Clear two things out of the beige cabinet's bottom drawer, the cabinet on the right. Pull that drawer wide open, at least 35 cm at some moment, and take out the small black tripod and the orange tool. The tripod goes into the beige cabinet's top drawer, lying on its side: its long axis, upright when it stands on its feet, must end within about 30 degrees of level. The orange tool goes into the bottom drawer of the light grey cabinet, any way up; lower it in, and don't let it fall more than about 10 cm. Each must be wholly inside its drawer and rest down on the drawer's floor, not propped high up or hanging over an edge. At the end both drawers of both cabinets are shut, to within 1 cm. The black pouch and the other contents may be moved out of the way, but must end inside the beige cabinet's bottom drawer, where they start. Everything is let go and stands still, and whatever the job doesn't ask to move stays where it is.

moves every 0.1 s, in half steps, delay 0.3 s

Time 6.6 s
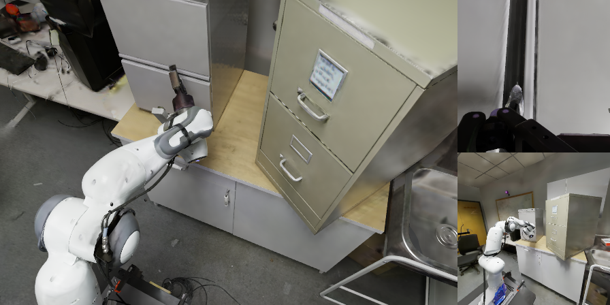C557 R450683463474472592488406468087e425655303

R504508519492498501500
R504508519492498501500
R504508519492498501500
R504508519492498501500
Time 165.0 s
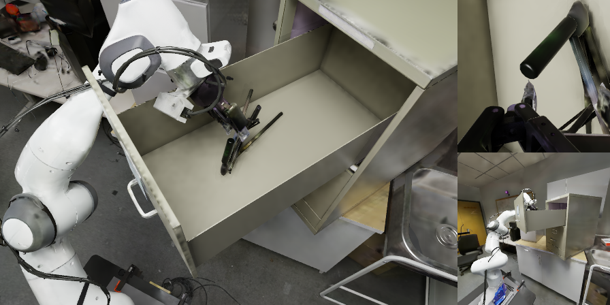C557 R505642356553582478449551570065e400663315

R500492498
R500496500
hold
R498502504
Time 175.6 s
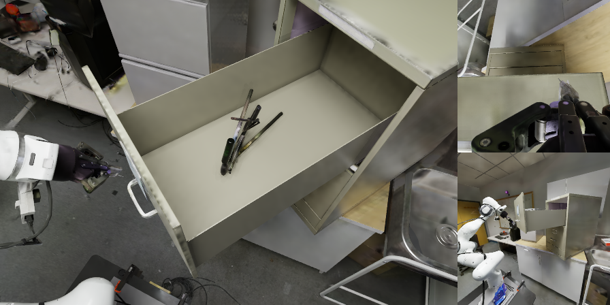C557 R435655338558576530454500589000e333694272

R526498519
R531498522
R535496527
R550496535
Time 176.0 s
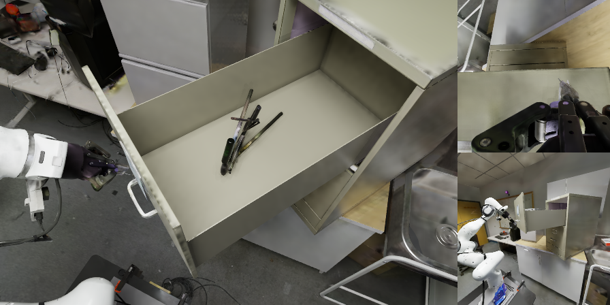C557 R439655340559575530454500589000e333693272

R569496547
R593496564500498502500
R611496575500498500500
R608496574
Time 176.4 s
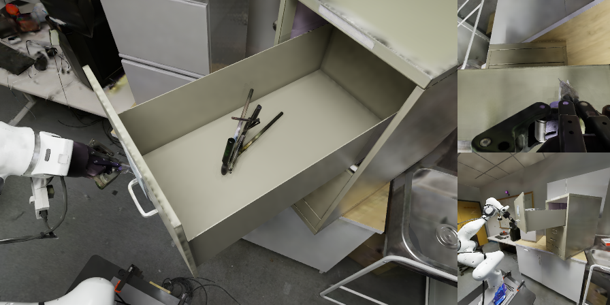C557 R441656341558575530454500589000e335690274

R611496577502496500500
R611496577504494501500
R611494577504494501500
R613494577504494501500
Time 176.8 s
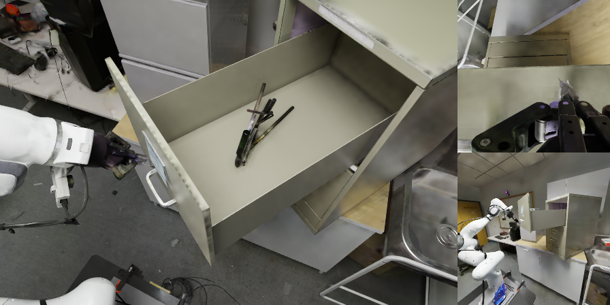C557 R451656348561574529456502590000e338686278

R615494579504494501500
R613494579504494501500
R615494579504494501500
R617494579504494501500
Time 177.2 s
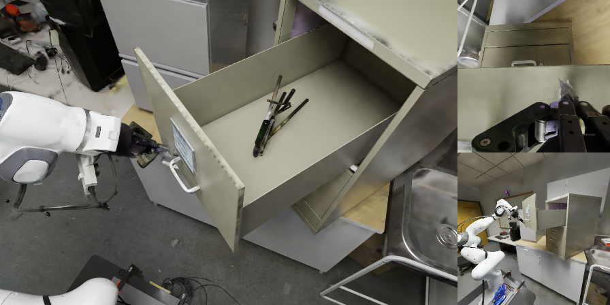C557 R461656355562573529456502590000e342682283

R615494579504494501500
R615494579506492501500
R615494579506492501500
R613494579506492499500
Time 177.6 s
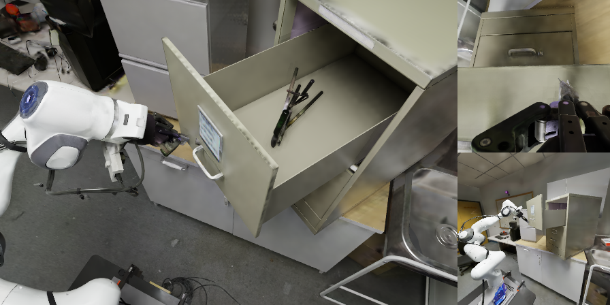C557 R474656363564571529457502590000e348676290

R613494579506492499500
R615494579506492499500
R613494579506492501500
R613494579508492501500
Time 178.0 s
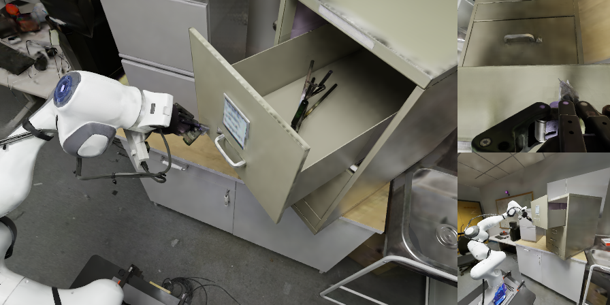C557 R486656371565570529457503590000e356672296

R613492579508492501500
R609492576508492501500
R609492576508494501500
R609490576510494501500
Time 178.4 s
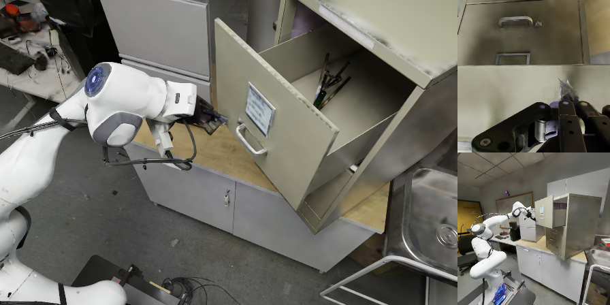C557 R499656379567568530457504590000e365668303

R607490576510494499500
R605490576510494501500
R598490571510496501500
R587488563512496502500
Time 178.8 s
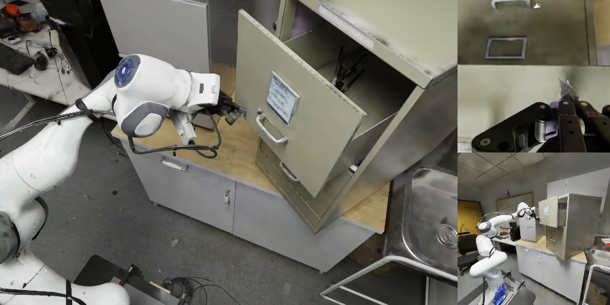C557 R513656388569566530456505590000e377665309

R570486551512496502500
R557486544510496503500
R548486538510496503500
R544484536510496503500
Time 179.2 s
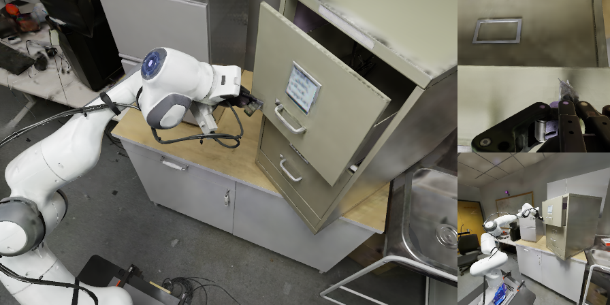C557 R524657396569565531456504590000e388665314

R540484533510496503500
R536484531508496503500
R533486528508496503500
R531486526508496503500
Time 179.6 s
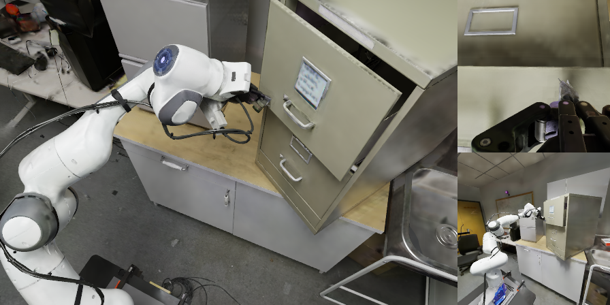C557 R528657398569565531456504590000e393665316

R529486526508496503500
R527486526508496503500
R523486523508496503500
R520486519508496503500
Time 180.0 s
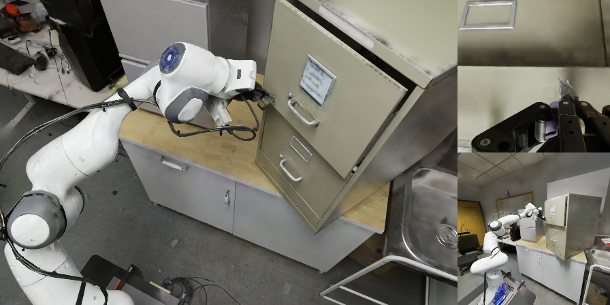C557 R531657400570565531456504590000e396665317

R516486518508496503500
R514486516509496505500
R512486516509496505500
R512486516507496505500
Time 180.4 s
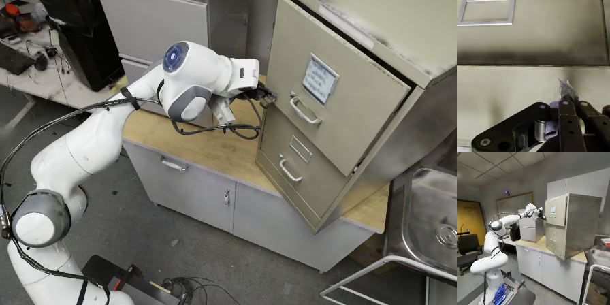C557 R532657401570564531456504590000e398665317

R512486516508496503500
R512486516508496503500
R512486516508496503500
R516486518508496503500
R520486521508496503500
R525486523508496503500
R527486526508496503500
R527486526508496503500
R527486526508496503500
R527486524507496505500
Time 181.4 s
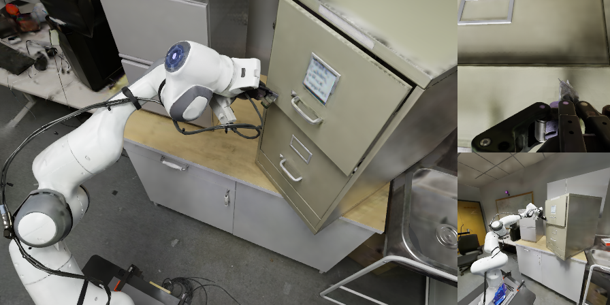C557 R533657402570564531456504590000e399665318

R527486524507496505500
R525486523507496505500
R525486523507496505500
R525486523508496503500
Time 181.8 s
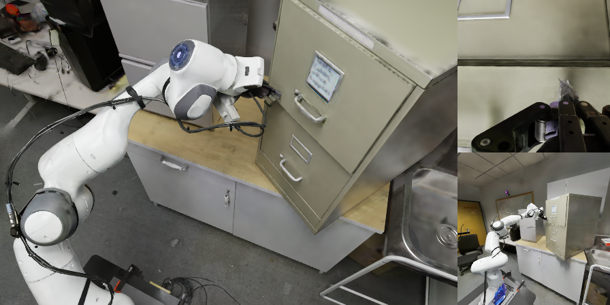C557 R536657403570564531456504590000e402666319

R525486523508496503500
R500500500500500500500
hold
R498500498
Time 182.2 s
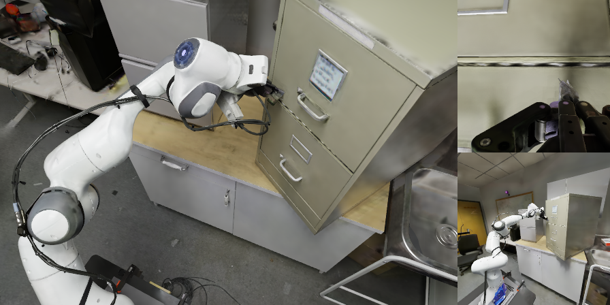C557 R537657404570564532456504590000e405666319

hold
R500496498
R476492481
R454488464
R432480451500500500529
